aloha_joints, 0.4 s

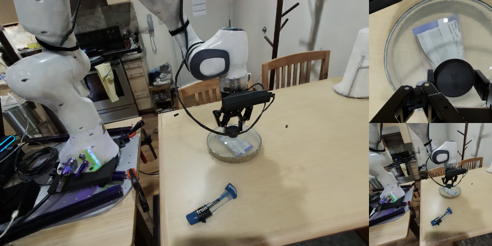R joints -16 22 8 -133 -6 154 -91, 516 -58 78, -1 0 -100, -100 0 1, 55. Camera 304 -588 494, 6 84 -54, 97 -17 -16
[-0.271, 0.386, 0.147, -2.313, -0.113, 2.689, -1.586, 0.62]

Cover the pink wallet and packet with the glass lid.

[-0.256, 0.404, 0.135, -2.298, -0.125, 2.700, -1.565, 0.16]
